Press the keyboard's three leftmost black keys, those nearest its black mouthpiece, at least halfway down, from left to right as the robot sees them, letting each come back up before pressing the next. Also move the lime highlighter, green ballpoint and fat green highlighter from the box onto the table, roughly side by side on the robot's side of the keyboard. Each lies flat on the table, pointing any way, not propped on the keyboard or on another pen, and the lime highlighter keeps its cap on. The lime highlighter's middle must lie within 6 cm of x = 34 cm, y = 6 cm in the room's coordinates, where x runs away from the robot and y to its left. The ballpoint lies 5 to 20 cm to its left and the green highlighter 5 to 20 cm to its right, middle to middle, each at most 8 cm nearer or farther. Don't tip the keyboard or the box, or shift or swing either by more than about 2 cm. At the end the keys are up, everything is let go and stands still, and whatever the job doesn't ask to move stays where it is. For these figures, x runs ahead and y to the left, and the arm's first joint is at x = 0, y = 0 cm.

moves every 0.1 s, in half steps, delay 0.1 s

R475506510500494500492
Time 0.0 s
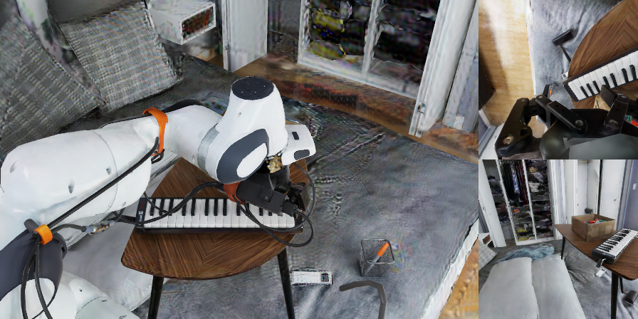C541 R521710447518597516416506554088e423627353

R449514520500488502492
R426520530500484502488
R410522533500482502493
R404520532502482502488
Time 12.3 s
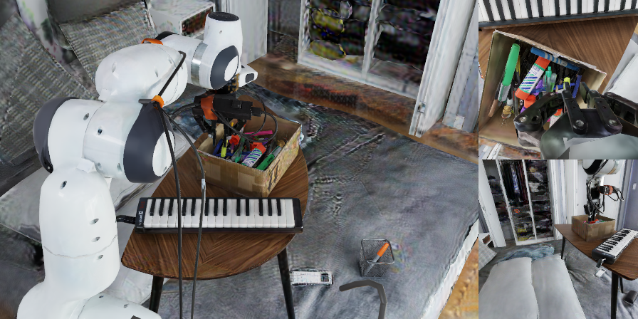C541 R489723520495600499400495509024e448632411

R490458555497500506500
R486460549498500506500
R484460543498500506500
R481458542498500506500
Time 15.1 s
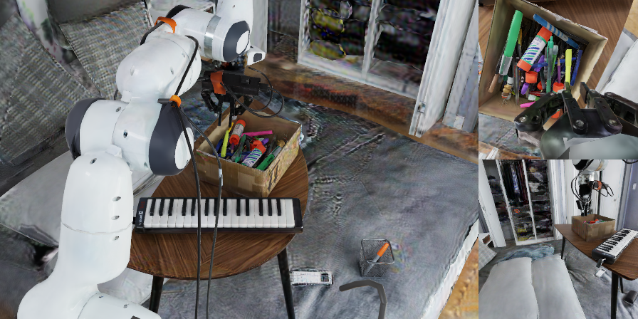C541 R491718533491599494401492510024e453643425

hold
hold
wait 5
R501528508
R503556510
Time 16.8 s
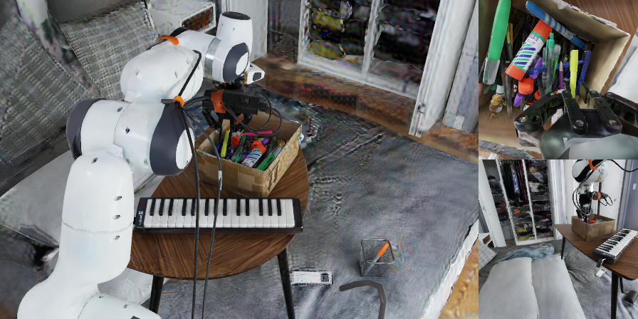C541 R491732533491599494401492510024e454643426

R502510506502500500476
R503506508502500500476
R502504506500500500480
R504502506500498500489
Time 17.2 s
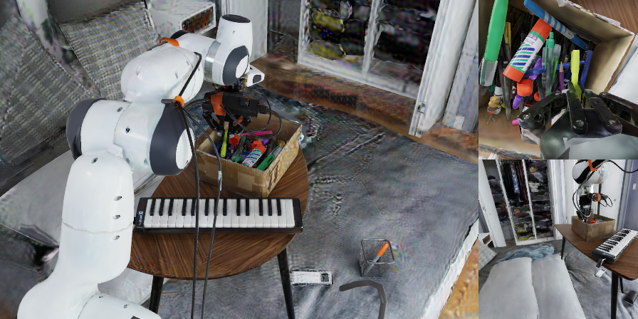C541 R491733533491599495401492510011e454643426

R504502504500498500490
R504502506500498500490
R504502506
R502502506
R502502506
R502502506
R502480504
R502458504
R495416490
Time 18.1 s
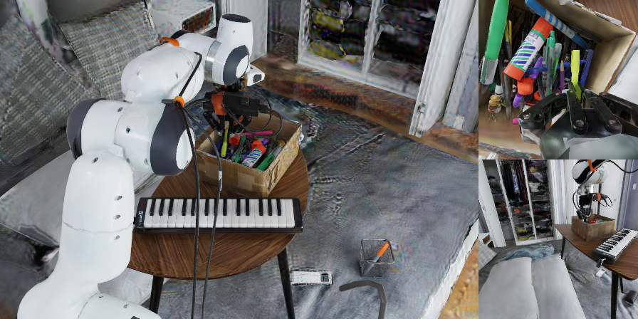C541 R491732534492600496401492510011e454643425

R488382475
R486400473
R488428473
R490464477
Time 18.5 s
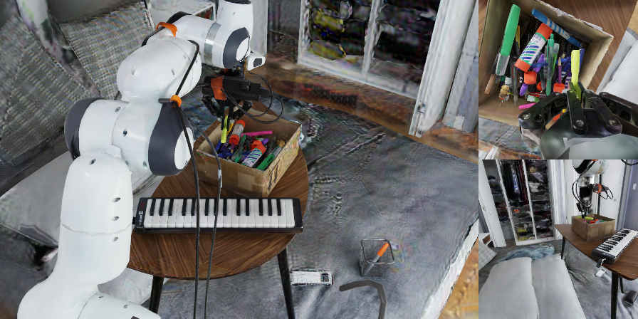C541 R491718533492600497401492509011e453642424

R492488481
R493496483
R495496484
R497494488
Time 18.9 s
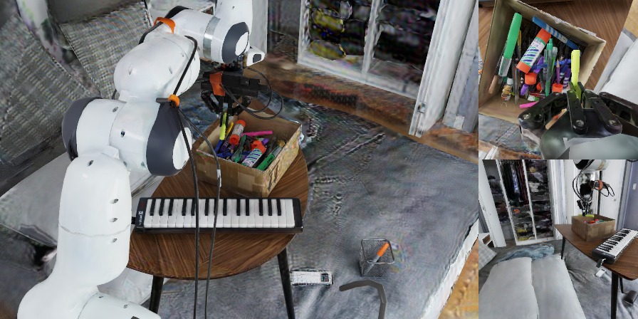C541 R490718532491599495401491509011e453641423

R497494492
R500494494
R500496494
R500498496
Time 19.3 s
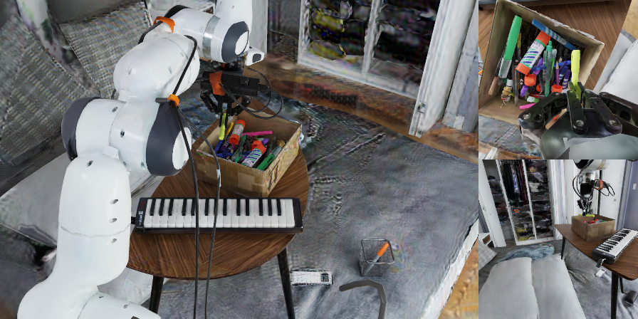C541 R490717531491599495401491509011e453641423

R500502496
hold
hold
hold
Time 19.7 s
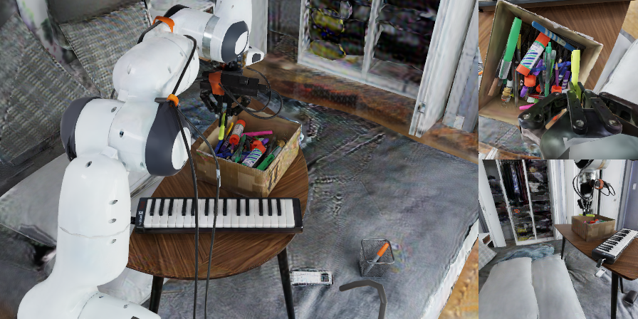C541 R489717531491599495401491509011e453640422

hold
hold
hold
hold
hold
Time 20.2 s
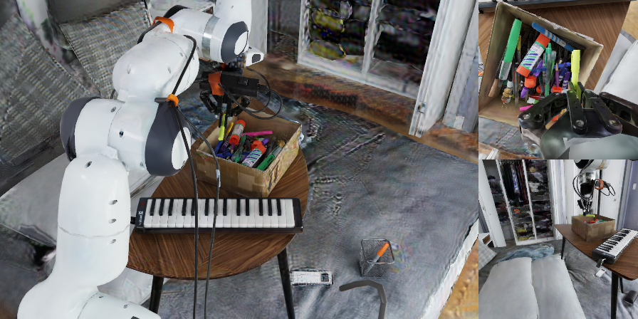C541 R490717530491599494401492510011e452639421

R496500476502510498490
R488500449502518498490
R482498423502524496490
R478496407502526496490
R476496400502528496490
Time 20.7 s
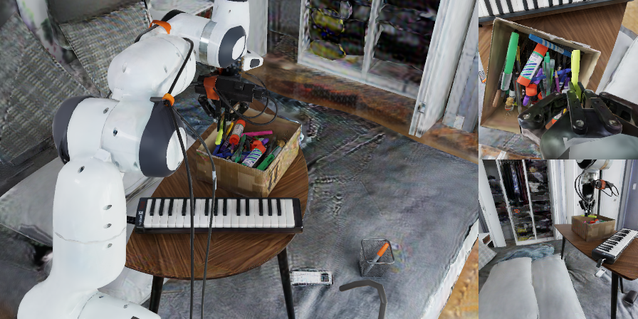C541 R488717524492600495402493520011e450635415

R475496396502528498490
R475498396502528498490
R478500397502528496490
R480500399502530496490
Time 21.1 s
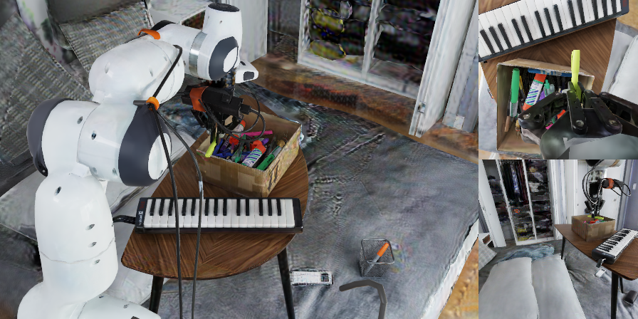C541 R484717509493600496406495533011e446629402

R480500401504530496490
R480498403504530496490
R482496405504530496490
R482496405504530498490
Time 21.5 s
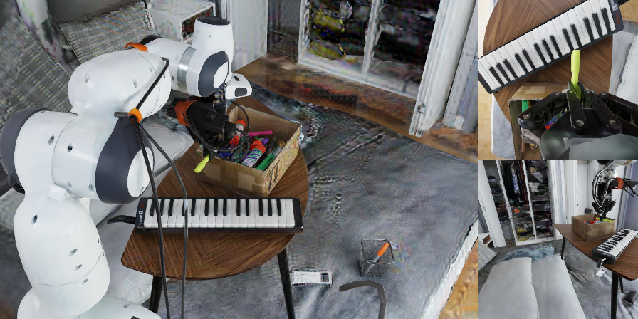C541 R481717495495600496412497547011e441625388

R484496407506530498490
R486502409506530498490
R487506411506530496490
R487514415506530496490
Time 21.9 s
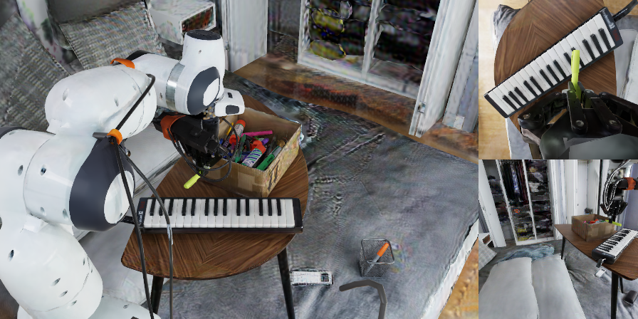C541 R477719481495600497419498559011e437623375

R487520417506530496490
R487528421506530496490
R488532423504530496490
R488532425504528496490
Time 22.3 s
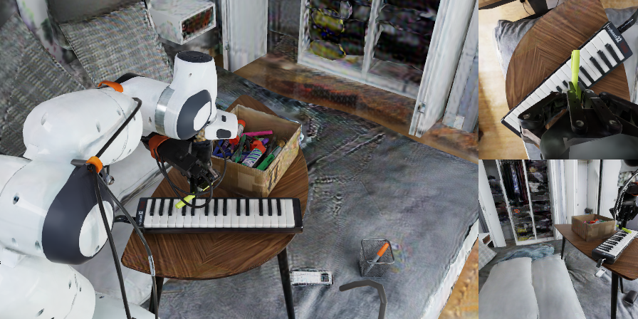C541 R475724469497600497429500570011e432624363

R488532427506528496490
R488530429506528496490
R488530429506530496490
R489536437506528496490
